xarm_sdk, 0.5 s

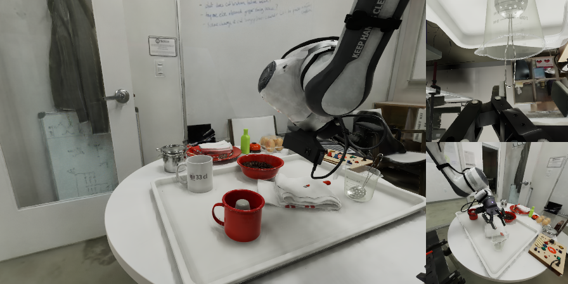R 449 -123 150, -20 -80 -57, 96 -26 4, 53. Camera 134 490 327, 85 -46 -26, -48 -88 -2
arm.set_servo_cartesian([449.2, -123.0, 150.3, 176.1, 55.3, 71.5])
arm.set_gripper_position(531)

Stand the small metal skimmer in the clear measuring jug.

arm.set_servo_cartesian([442.2, -105.8, 233.1, 179.2, 33.2, 73.2])
arm.set_gripper_position(848)
